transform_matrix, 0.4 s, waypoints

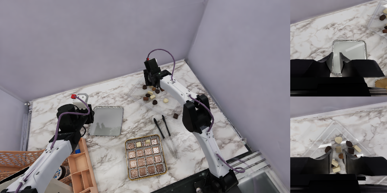R 632 -227 51, 68 -9 -72, -14 -99 -1, 36. L 516 169 97, 80 -29 -53, -35 -94 0, 26. Camera 125 -10 756, 50 -17 -85, -34 -94 -1
right matrix: 0.717 -0.137 0.684 0.632 -0.103 -0.991 -0.091 -0.227 0.690 -0.005 -0.724 0.051; gripper: 0.036
left matrix: 0.495 -0.348 0.796 0.516 -0.187 -0.938 -0.293 0.169 0.849 -0.004 -0.529 0.097; gripper: 0.026

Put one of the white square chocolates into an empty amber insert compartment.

right matrix: 0.737 -0.137 0.662 0.630 -0.100 -0.991 -0.093 -0.228 0.669 0.002 -0.744 0.026; gripper: 0.035
left matrix: 0.494 -0.347 0.797 0.516 -0.187 -0.938 -0.293 0.169 0.849 -0.004 -0.528 0.097
